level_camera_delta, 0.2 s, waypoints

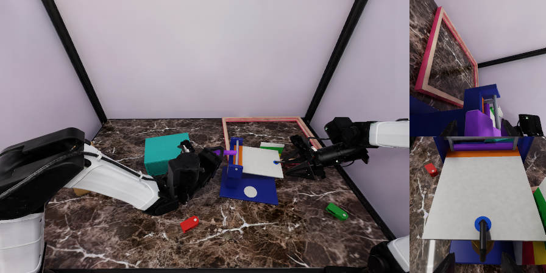R 265 448 372, -83 54 11, 15 3 99, 45. L 41 424 408, 55 12 83, 28 -96 -5, 42. Camera 581, -1 65 76, 100 1 0

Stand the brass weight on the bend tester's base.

R502493503503498501501 L500500500500500500501
